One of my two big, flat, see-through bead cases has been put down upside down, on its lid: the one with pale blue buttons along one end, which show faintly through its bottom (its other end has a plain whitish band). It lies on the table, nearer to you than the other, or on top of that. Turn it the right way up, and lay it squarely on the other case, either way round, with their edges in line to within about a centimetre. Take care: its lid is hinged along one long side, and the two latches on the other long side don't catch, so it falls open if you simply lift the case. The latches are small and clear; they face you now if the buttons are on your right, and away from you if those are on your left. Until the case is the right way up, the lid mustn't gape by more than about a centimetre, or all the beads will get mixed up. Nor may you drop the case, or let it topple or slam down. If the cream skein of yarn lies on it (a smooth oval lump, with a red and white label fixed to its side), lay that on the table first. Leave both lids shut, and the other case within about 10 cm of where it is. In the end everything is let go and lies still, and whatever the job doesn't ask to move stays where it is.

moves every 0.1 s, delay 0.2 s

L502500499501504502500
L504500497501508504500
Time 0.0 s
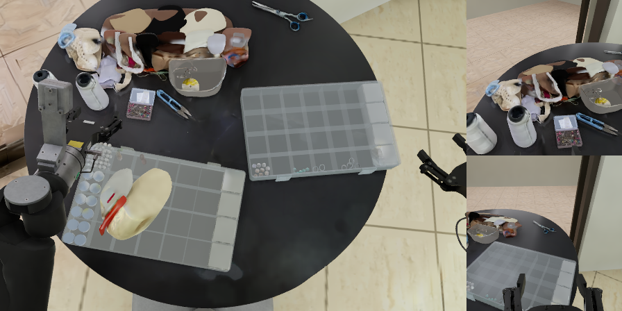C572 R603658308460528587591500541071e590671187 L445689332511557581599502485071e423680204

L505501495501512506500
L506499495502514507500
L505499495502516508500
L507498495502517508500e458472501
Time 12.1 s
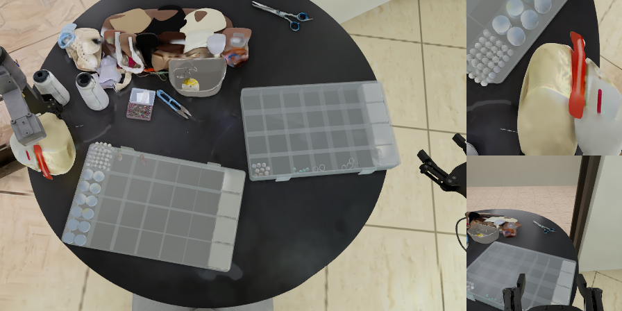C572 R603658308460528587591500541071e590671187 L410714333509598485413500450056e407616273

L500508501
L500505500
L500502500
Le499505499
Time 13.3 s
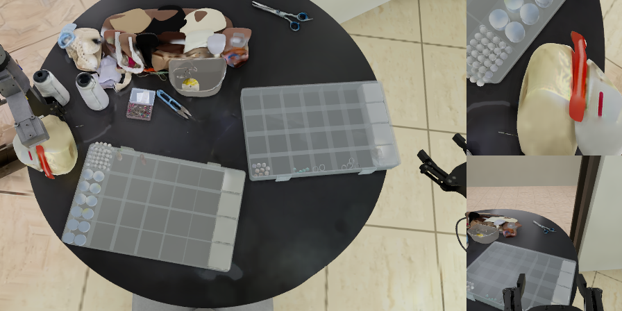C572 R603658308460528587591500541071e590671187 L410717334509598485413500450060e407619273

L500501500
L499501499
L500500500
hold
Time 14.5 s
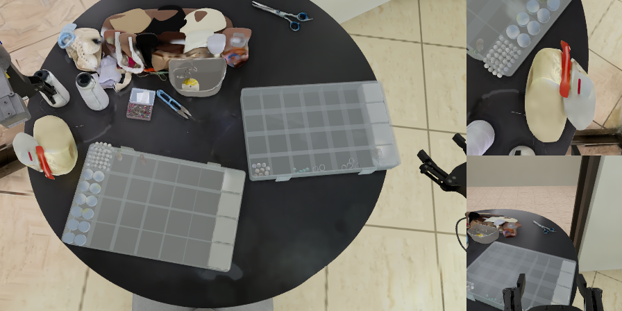C572 R603658308460528587591500541071e590671187 L409700336509598485413501450070e406610272

hold
R493503498502497497460 L500496499502500500460
R486506497504495494460 L501493498504499499460
R479511495505493492460 L504488496506499497460
R475512493507491491462e499492483 L505486494508500496462
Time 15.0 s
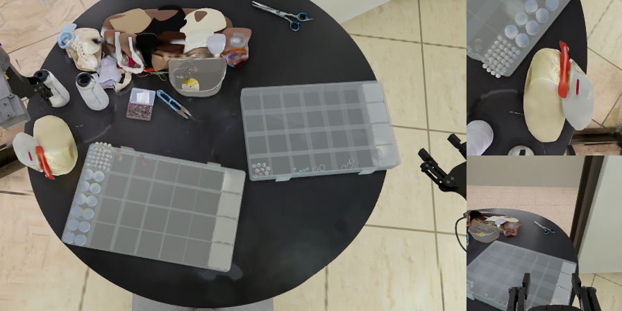C572 R601659307458527587589495544038e590670185 L409699336509599487414502449038e402608269

R473513493508490490474e502489481 L507485491509500495474
R472516492507489489492 L508485489508500494491
R472515492507489489500 L509486487508501493500
R473513493508489489500 L509487486508502493500
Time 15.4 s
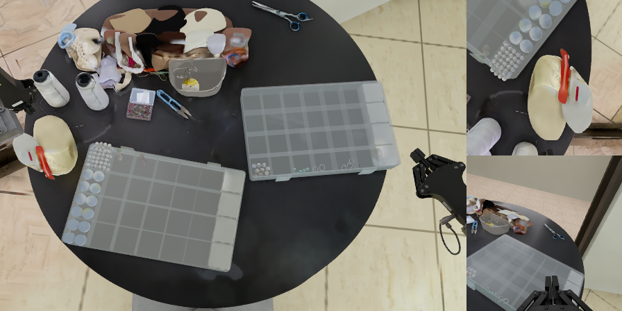C572 R590663305450524583580475555000e588668181 L411694332516599498415513450000e392604259

R474512493509489489500e507490491 L509488484508502493500
R474512493509488490500e511487491 L510489484508502493500
R475516491507488489500 L510491483507502493500
R476515492508489489500 L510492482507503493500
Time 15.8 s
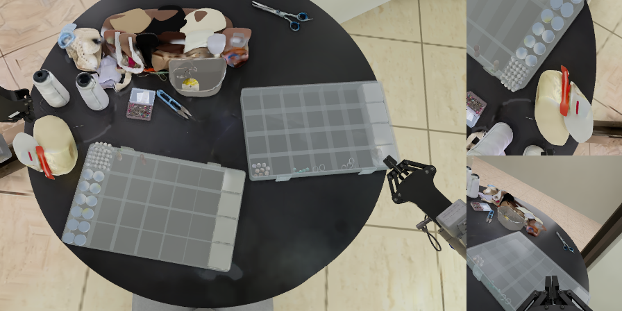C572 R579667303441522577564454562000e589667178 L414689326525596509415526454000e383604246

R475512491509488490500 L509493482507503493500
R476512491509488490500e509493499 L509494481507503492500
R477512492509489490500e511492500 L509496481507503492500
R476514490508488490500 L508497480506503493500
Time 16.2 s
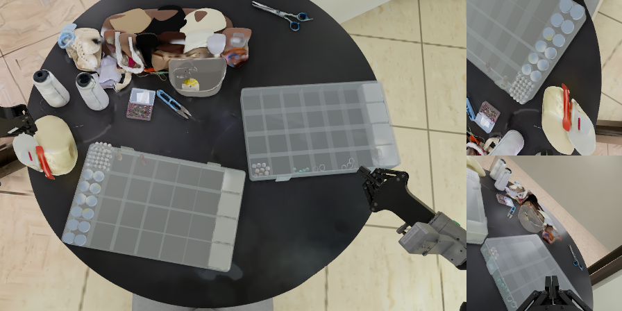C572 R570672300433523571546439564000e590665178 L417687319534593516416537460000e378606234

R476513490509488491500 L508499479506503493500
R477512490509488491500 L508500480506503493500
R477511490509488491500e504501505 L507502480506502493500
R477511490510487491500e503501506 L507503482506502493500
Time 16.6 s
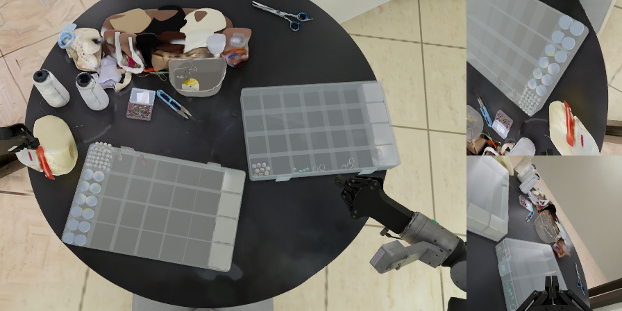C572 R559678296424526560522423560000e593664179 L420686310545586523420551469000e375611220

R477512489510487491500 L506504481505502494500
R478511490509488491500 L506505481505502494500
R477510490509488491500 L506507482506502493500
R477510489510487491500 L505508483506502493500
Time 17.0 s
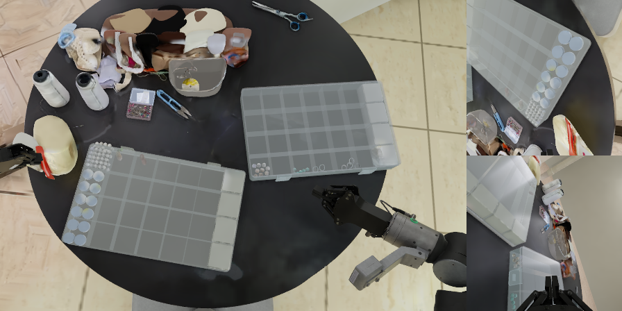C572 R550684291418530549499414551000e592666181 L422687304554579529424560477000e374614210

R478511489510487492500 L503509484505501494500
R479511489510487492500 L503509485505501494500
R479510489510487492500e498505506 L503510486505501494500
R480510489510487492500e514493505 L503510486505501494500
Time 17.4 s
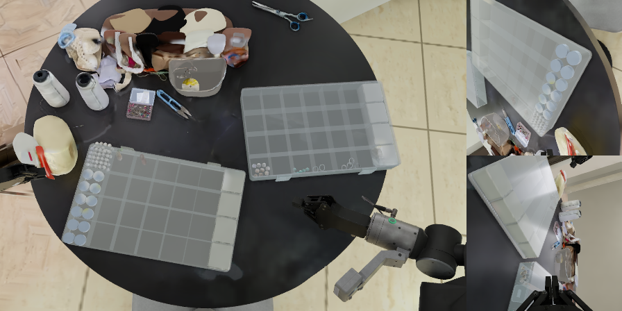C572 R541689286414536537478410537000e592668184 L424690298562571535429569485000e375615203

R481511489510487491500 L502511487505501494500
R483513486509486491500 L501511489505501494500
R484512485509486491500e530481512 L500512490505501494500
R486512487509486491500 L499512491505501494500e499493506
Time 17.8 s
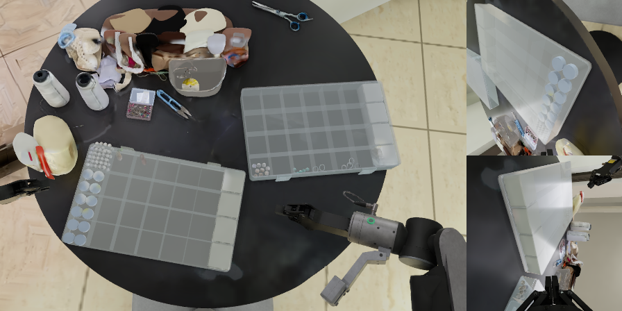C572 R533694283414542528461409517000e597666187 L425693293569561539436576493000e375616199

R491507491505491495500 L499509494502500497500e498493506
R492504495505493496500 L499510494501501498500
R492507495507491495500e513492511 L500507496504502496500
R493505495506491496500e514490512 L499509495503501497500
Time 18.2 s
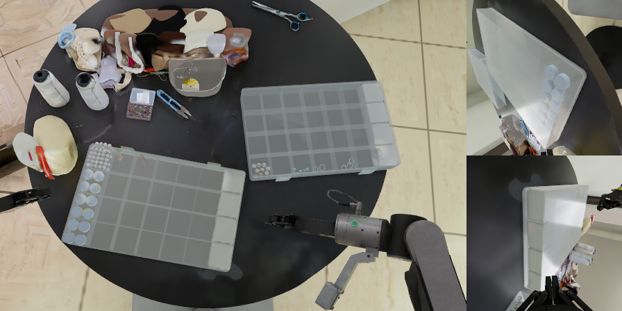C572 R529697279415548520451413504000e604662190 L425696291573555542441580498000e375615200

R495505496506492495500 L499508496502501498500
R496505497506493495500 L500507497502502497500
R495502498505493497500e515487513 L500507498502501497500
R496502498504494498500e521480515 L499507497502501498500
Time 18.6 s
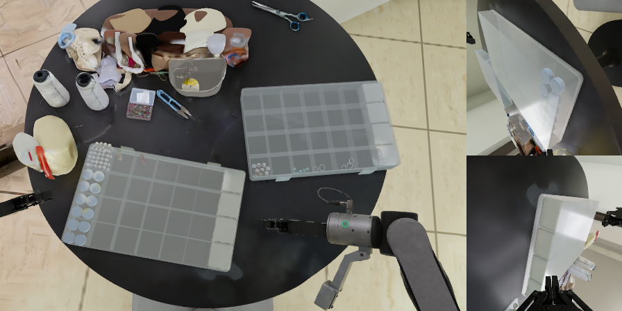C572 R527701277417554514444418488000e608659195 L425698291577548543446584504000e375614204

R500506497505493495500 L499506497503502498500
R499506498506492495500 L499507498503502498500
R498503499506492496500e516482518 L500507498503502497500
R499501500504496498500e515482514 L500505498
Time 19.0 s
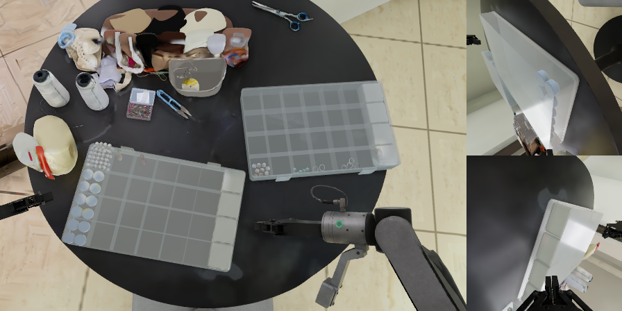C572 R526702276418557511442421478000e613655199 L425700290579543544448585509000e374614208

R502502499 L500504498
R500500499
hold
hold
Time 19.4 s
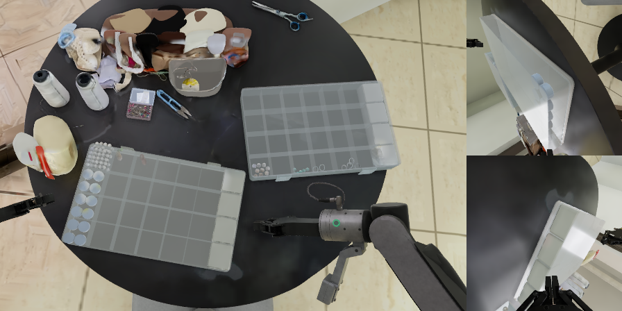C572 R525703277419558510442424472000e616651203 L425701290580541544450586511000e374614212

R497508499 L502508503
R494515499499500499500 L504516506
R492519500e503499513 L507522506
R491521502500500499500e504497516 L508525507
R490516501 L512518502
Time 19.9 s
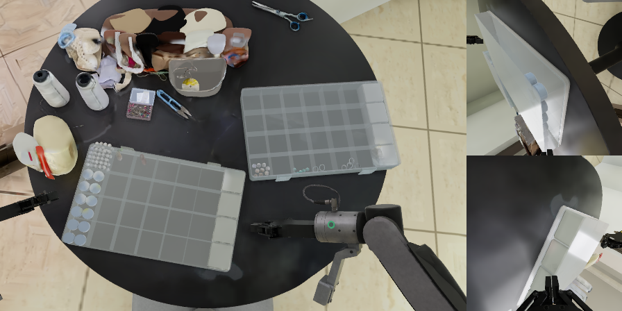C572 R523708276420559510441424473000e616652204 L426706293580540545450586511000e374615218

R485506503 L516510496e500508498
R485498503500499502500 L516503495499501498500e500508494
R487494502501499504500e502498511 L514499495498502496500
R491494502e505493511 L513499495499502497500
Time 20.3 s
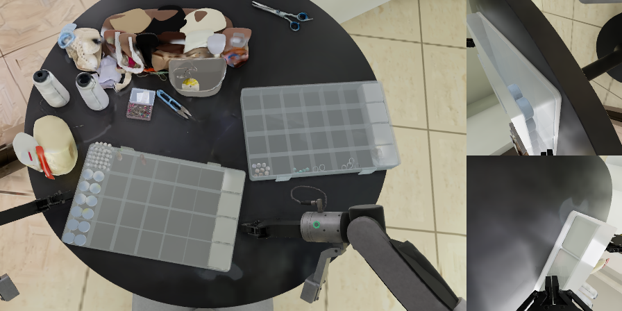C572 R518712277420560508441424472000e616653208 L431711293581540543451586511000e375617223

R490492499 L517497494499503498500
R490488499497499503500 L517493494496503497500
R490484499493500505500 L517489495492503496500
R489479500490501507500e503496513 L515483496489502495500
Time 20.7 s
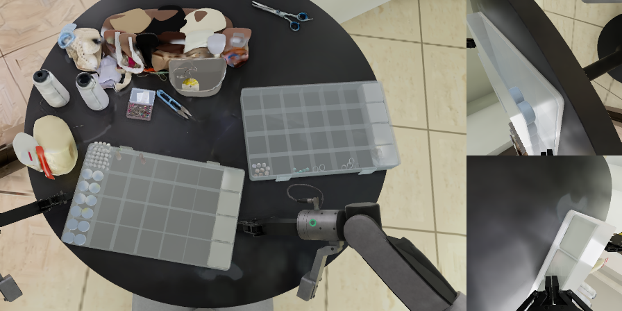C572 R518712277421560508440425473000e616652211 L431711293580541544451586509000e375618222

R488476500488502508500e505492516 L515477497488501494500
R490476496487502508500 L515475494486501494500
R491476493486502508500 L513475492485500494500
R493478491485503507500 L515476489485499493500
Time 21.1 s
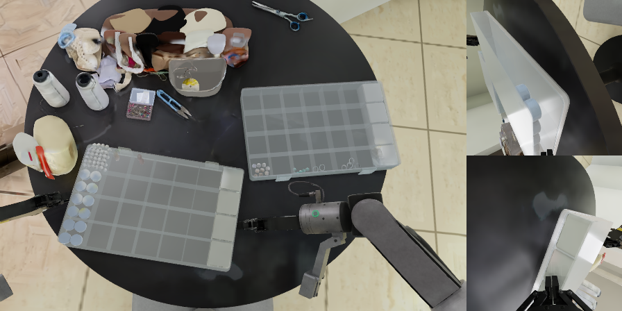C572 R517707277418557501444418488000e618651215 L430708292580547537452587492000e374616218

R496479490485504506500e509482509 L517477486484499493500
R501480489485504506500e512476508 L521478482484499493500
R504481489485503505500 L526477481485499492500
R507482490485504504500 L529478479485499492500
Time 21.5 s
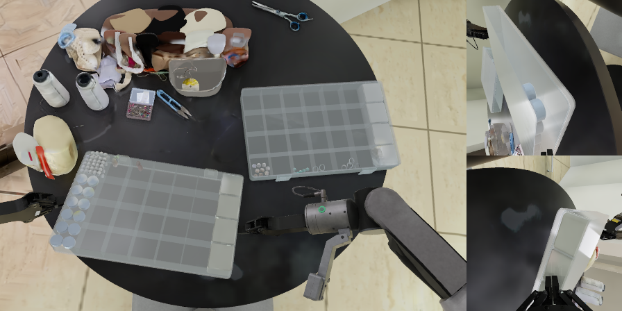C572 R518700272413549493450414513000e621644217 L431701287580553529457583465000e374614211

R509481490485505505500 L531478478485500492500
R511481490484505504500 L532478477484500492500
R511483490484505504500 L532479478485500492500
R504488494491503503500 L525484484492502493500
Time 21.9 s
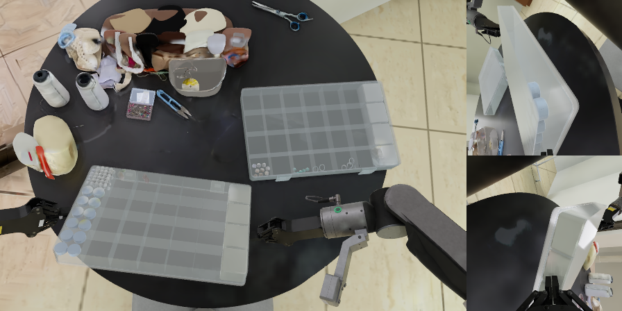C572 R524695269411544489455418536000e625635218 L437696280581554522465574443000e374613205

R504488496491503503500 L524485487492502493500
R505486496489505504500 L524484488489500492500
R505488498491505503500 L524485488492501493500
R504488500489506503500 L522486491491501493500
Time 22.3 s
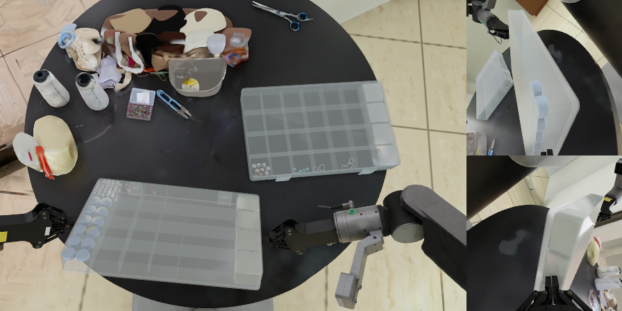C572 R529692267409541488459424551000e627627218 L442693275584552516472566431000e375612203

R505487502486507503500 L522484494488499491500e499497509
R502489504490505502500 L519487497490500493500
R499491505494504501500 L515492496493502495500
R497491505495504502500 L513492499495501495500
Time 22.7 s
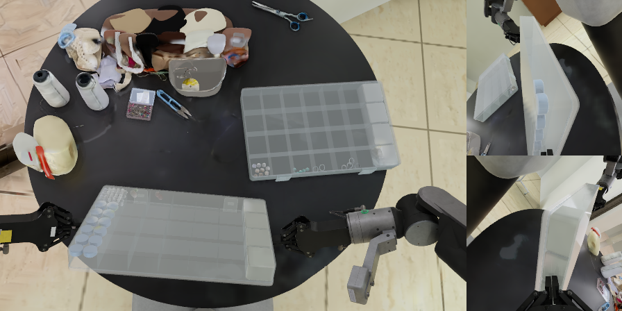C572 R532690268408538490465433566000e627622218 L445690274586549512479556420000e375611204

R496492503495503502500 L512492501496501495500
R495492502497502503500 L511493500498502496500
R495493501 L510493499500502497500
R494493500 L510493498500502497500
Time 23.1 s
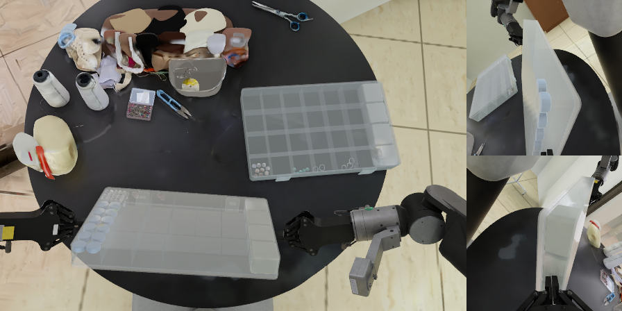C572 R533689269408538491468438572000e628621218 L446689275587548510481551416000e374611206

R494493500 L510494498500502497500
R494494500 L510494498501502497500
R494494500 L510494498501502498500
R494493500 L510494497501502498500
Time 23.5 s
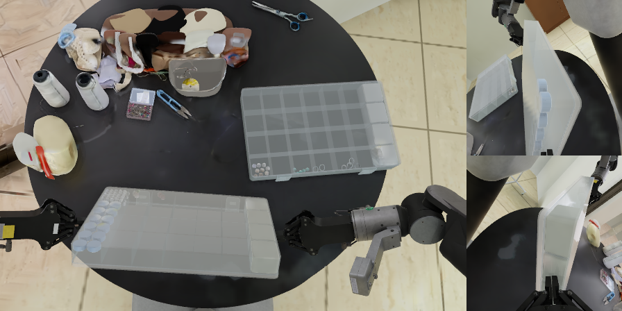C572 R533689269408538492468438572000e628621218 L446689275588547510482551416000e374612206

R494493500 L510494496501503497500
R494494500 L510493497501503497500
R494494500 L510493497500502497500
R494493500 L510494497500502497500
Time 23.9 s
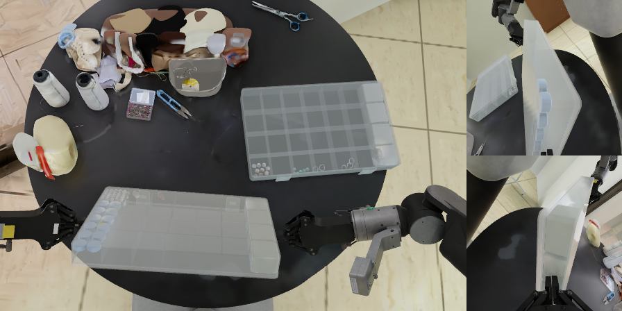C572 R533689269408538492468438572000e628621218 L446689275588547510482551416000e374612206

R494493500 L510494498501502498500
R494493500 L510494498501502498500
R494493500 L510493497501502497500
R494494500 L510493497501502497500
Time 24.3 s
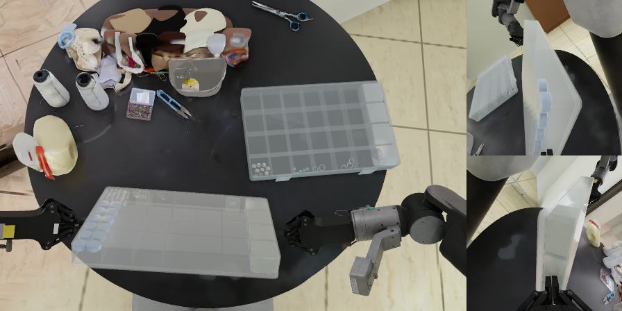C572 R533689269408538492468438572000e628621218 L446689275587548510482551416000e374612206

R494494500 L510493497501502497500
R494493500 L510493497501503497500
R494493500 L510493497501503498500
R494493500 L509494497501502498500
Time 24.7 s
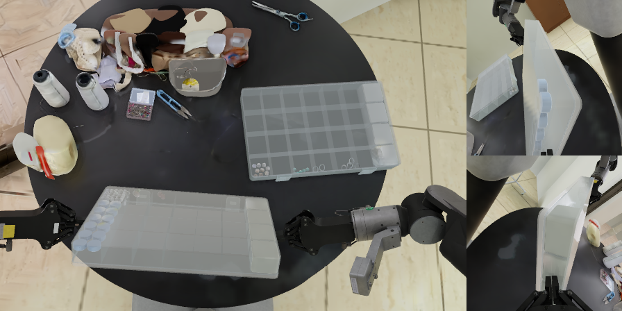C572 R533689269408538492468438572000e628621218 L446689275588547510482551416000e374612206

R494493500 L510493498501502497500
R494493500 L510493497501502497500
R494494500 L510493497501502497500
R494492503496502502500 L509492501497501496500
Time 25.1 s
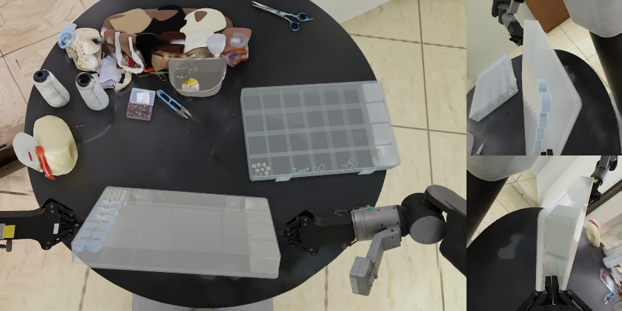C572 R533689269408538492468438572000e628621219 L446689275587548510482551416000e374612206

R494490507493505502500 L508491504493500495500
R494490511491507502500 L508491510490498493500
R495490512488508502500 L509491512488496492500
R496491514486509501500 L509492513487496492500
